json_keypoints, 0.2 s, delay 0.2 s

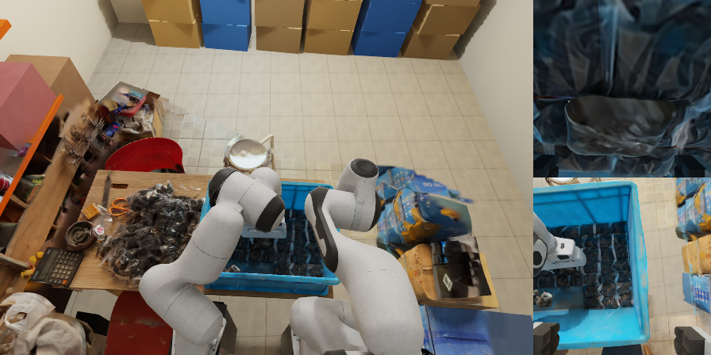R 323 -217 479, 0 2 -100, -5 -100 -2, 78. L 359 20 63, -50 -4 -86, 9 -100 -1, 78. Camera -123 -11 1382, 53 3 -85, 11 -99 3
{"right": {"points": [324.0, -219.2, 599.4, 325.9, -167.7, 480.5, 321.0, -265.5, 478.4]}, "left": {"points": [418.8, 24.8, 167.2, 363.2, -28.6, 63.0, 354.2, 68.8, 63.8]}}

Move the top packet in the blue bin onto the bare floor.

{"left": {"points": [425.9, 25.8, 150.3, 368.7, -26.7, 46.6, 362.4, 70.7, 46.7]}}
